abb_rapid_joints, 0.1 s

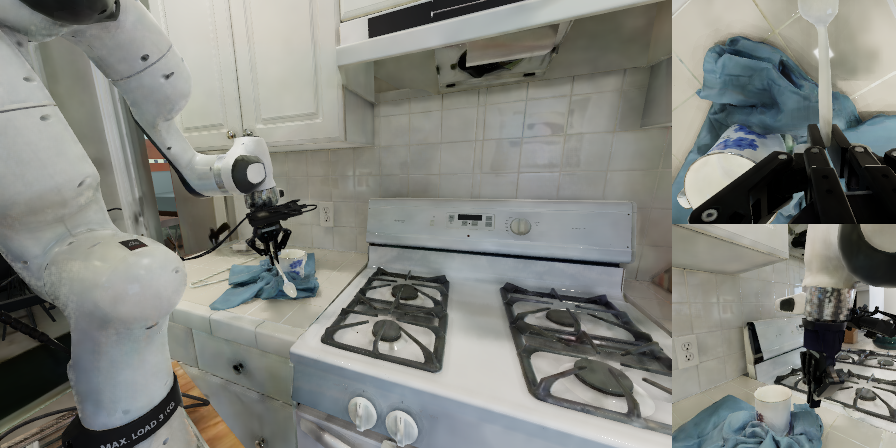R joints 14 -18 13 -153 2 143 -47, 390 188 121, 13 3 -99, -95 29 -12, 7. Camera -41 -458 396, 72 66 -22, 67 -74 -4
MoveAbsJ [13.7,-18.5,13.2,-153.2,2.4,143.2,-47.4], vmax, fine, tool0;
g_MoveTo 6.9;

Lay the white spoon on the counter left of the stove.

MoveAbsJ [9.6,-12.2,18.1,-151.9,-9.2,138.9,-39.2], vmax, fine, tool0;
g_MoveTo 0.0;
